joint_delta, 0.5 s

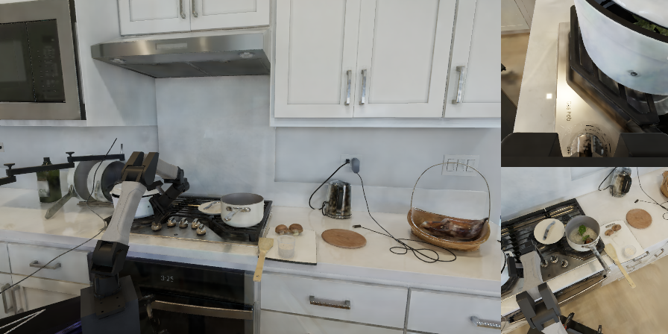R joints 45 127 103 -66 -45 -86, 236 364 47, -50 50 -71, 74 67 -5, 14. Camera -25 -814 497, 54 83 -17, 84 -54 1

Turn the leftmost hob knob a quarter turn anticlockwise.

R504508508483470460518
